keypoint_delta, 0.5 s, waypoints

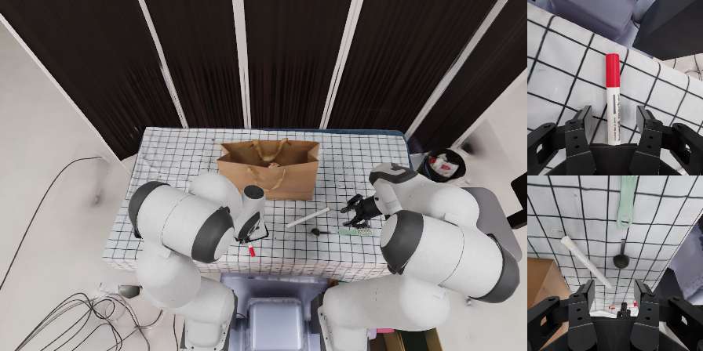R 314 1048 415, -63 78 -3, 2 -1 -100, 45. L -78 1154 360, -11 98 -19, -93 -17 -32, 50. Camera 1182, -1 86 50, 100 1 0

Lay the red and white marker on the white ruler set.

R498460497525516503523517503 L497502500498500499506501503
